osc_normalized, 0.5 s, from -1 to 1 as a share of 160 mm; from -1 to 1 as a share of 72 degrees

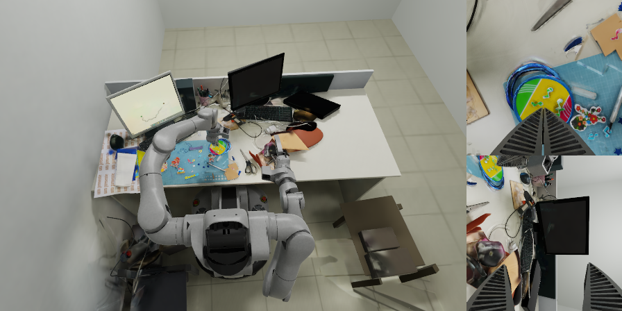R 439 -240 286, 94 2 -33, 33 2 94, 119. L 621 66 45, 11 -3 -99, -96 26 -12, 0. Camera -189 -26 1308, 50 -1 -87, -4 -100 -2

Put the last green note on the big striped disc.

[0.000, 0.000, 0.000, 0.000, 0.000, 0.000, -0.98, 0.085, -0.069, -0.030, 0.000, 0.000, 0.000, 1.00]
